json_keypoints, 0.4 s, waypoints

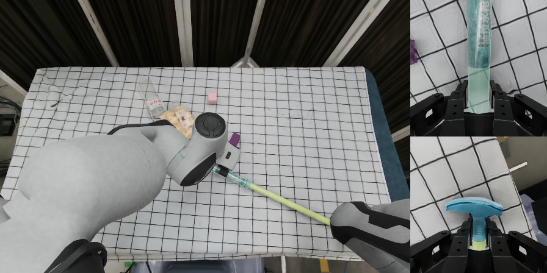R 285 -455 25, -5 2 -100, -92 38 5, 16. L 463 -14 24, -1 0 -100, -93 38 0, 26. Camera 244 -8 831, 37 1 -93, 6 -100 1
{"right": {"points": [290.4, -457.2, 144.6, 301.3, -461.4, 23.8, 268.1, -447.8, 25.7]}, "left": {"points": [463.8, -13.3, 143.7, 441.7, -5.0, 23.8, 484.5, -22.3, 23.6]}}

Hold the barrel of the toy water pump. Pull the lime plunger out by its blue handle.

{"right": {"points": [290.3, -457.2, 146.6, 318.3, -468.5, 24.8, 251.2, -440.7, 28.6]}, "left": {"points": [462.8, -13.0, 143.7, 428.6, 0.5, 23.9, 495.4, -26.8, 23.5]}}
